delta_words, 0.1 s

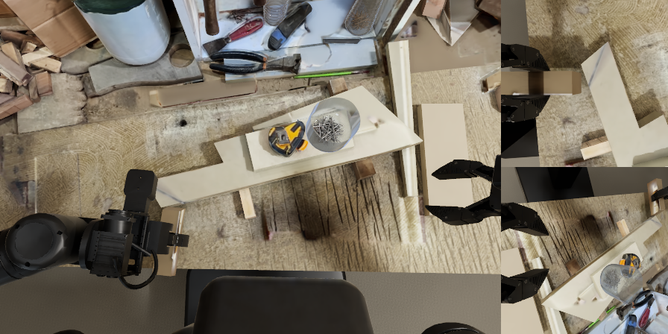R 338 688 121, -46 88 15, 30 -1 96, 62. L -206 767 35, 0 100 1, 99 0 -11, 40. Camera 854, -4 97 25, 100 4 0

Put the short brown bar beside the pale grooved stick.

R left 11 down 6 tipnear 1 tipright 1 open 1 L right 15 down 2 near 6 ccw 4 close 40
